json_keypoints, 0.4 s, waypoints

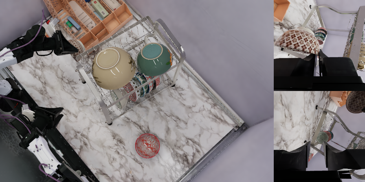R 123 38 170, 72 35 -60, 51 32 80, 38. L 365 200 249, 82 -36 -44, 33 -31 89, 8. Camera 222 -401 1592, 16 19 -97, 75 -66 0
{"right": {"points": [36.6, -4.6, 241.6, 107.9, 28.8, 146.5, 137.6, 47.2, 192.9]}, "left": {"points": [265.9, 243.5, 301.5, 369.5, 195.6, 261.7, 359.9, 204.5, 236.4]}}

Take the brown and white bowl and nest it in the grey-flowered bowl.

{"right": {"points": [36.6, -4.5, 241.9, 107.9, 28.9, 146.7, 137.6, 47.3, 193.3]}, "left": {"points": [219.8, 244.8, 271.1, 302.0, 192.8, 200.1, 291.0, 199.9, 185.0]}}
